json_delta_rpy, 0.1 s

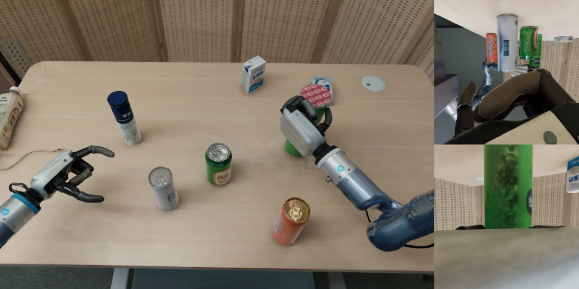R 493 -206 188, 84 -45 -30, 47 88 0, 66, tips -19 85 126, -35 140 140, -38 86 86, -49 82 73, -63 83 57. L 318 258 130, 2 -99 -11, 100 2 0, 96, tips -1 69 138, 7 157 140, 18 81 83, 34 79 73, 50 85 61. Camera 2 0 704, 58 2 -81, 3 -100 0

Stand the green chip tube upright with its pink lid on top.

{"right": {"position": {"x": -0.1, "y": -0.1, "z": -3.0}, "grip": 0.19}, "left": {"grip": 1.00}}
